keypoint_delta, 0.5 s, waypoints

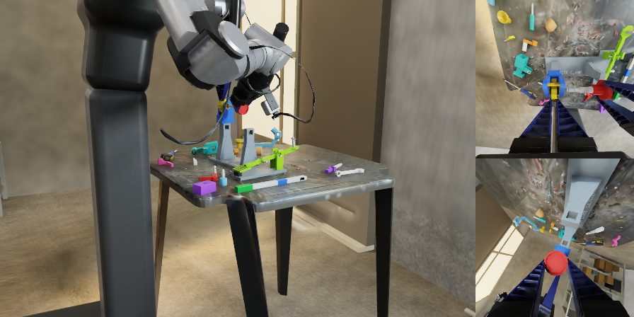R 14 137 1330, -16 65 75, -78 38 -50, 41. L -51 114 1406, -1 100 0, 58 0 -82, 10. Camera 325, 0 22 98, 100 0 0

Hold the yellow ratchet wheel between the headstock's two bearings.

R492501510468516480531485521 L499500502496500504508500488
